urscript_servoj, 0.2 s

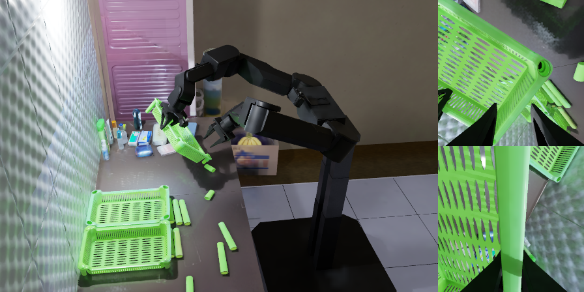R joints -111 13 103 -58 -53 59 48, 728 -59 243, 53 4 -85, 78 36 50, 14. L joints 120 -16 -114 111 53 -24 -62, 553 6 200, 70 -9 -71, -51 63 -59, 40. Torso joints 120. Base. Camera 728 1523 1223, -12 -82 -56, -99 14 0
servoj([-1.9342, 0.2308, 1.7958, -1.0050, -0.9168, 1.0313, 0.8323]) # right
rq_move(219) # right
servoj([2.0989, -0.2852, -1.9852, 1.9306, 0.9182, -0.4261, -1.0901]) # left
rq_move(154) # left
set_torso([0.120])
set_base([0.000, 0.000, 0.0000])

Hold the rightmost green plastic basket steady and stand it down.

servoj([-1.9374, 0.2148, 1.8012, -1.0081, -0.8793, 1.0747, 0.8072]) # right
rq_move(255) # right
servoj([2.0989, -0.2875, -1.9853, 1.9476, 0.8898, -0.4486, -1.0876]) # left
rq_move(151) # left
set_base([0.000, 0.000, -0.0003])
